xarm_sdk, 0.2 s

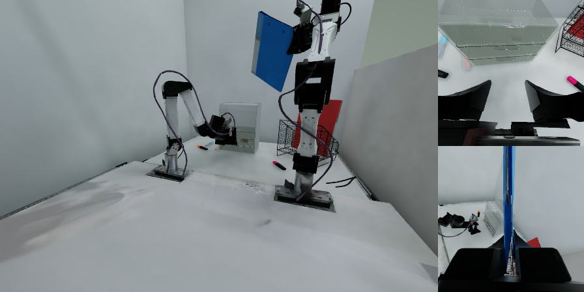R 238 -202 575, 65 76 1, 69 -59 43, 5. L 310 93 97, 93 -22 -31, -19 -97 13, 81. Camera -700 -224 399, 89 34 -29, 36 -93 0
right.set_servo_cartesian([238.3, -202.2, 575.1, 89.3, -64.5, 140.3])
right.set_gripper_position(50)
left.set_servo_cartesian([309.9, 93.3, 97.3, 157.0, -70.5, 10.7])
left.set_gripper_position(764)

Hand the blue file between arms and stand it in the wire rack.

right.set_servo_cartesian([243.0, -227.3, 526.0, 104.2, -59.8, 123.0])
right.set_gripper_position(0)
left.set_servo_cartesian([322.4, 86.3, 91.7, 170.9, -73.7, 4.9])
left.set_gripper_position(816)
